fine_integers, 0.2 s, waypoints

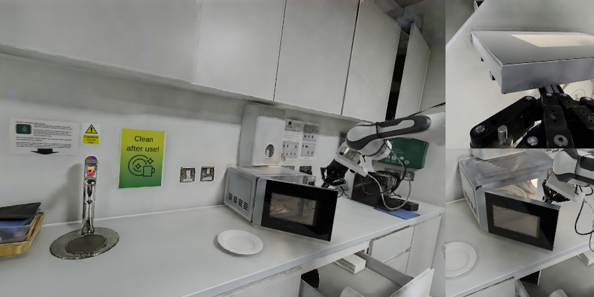R 493 31 244, 32 25 -92, 63 67 40, 0. Camera -116 964 474, 86 -51 -9, -50 -86 11
49303,3150,24435,10876,26747,5227,21

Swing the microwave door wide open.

44970,8614,24439,6835,27836,4942,0
